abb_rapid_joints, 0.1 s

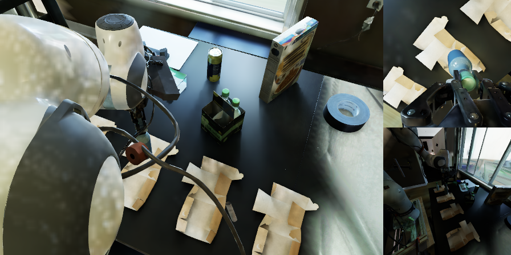R joints 24 -7 -14 -145 -2 139 -110, 445 81 264, 1 1 -100, -84 -55 -2, 26. Camera 0 -175 955, 56 14 -81, 24 -97 0
MoveAbsJ [24.0,-7.5,-14.0,-145.1,-2.3,138.7,-110.1], vmax, fine, tool0;
g_MoveTo 25.8;

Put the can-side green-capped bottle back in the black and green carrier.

MoveAbsJ [21.5,-3.2,-17.9,-129.5,-1.3,126.4,-119.4], vmax, fine, tool0;
g_MoveTo 0.0;
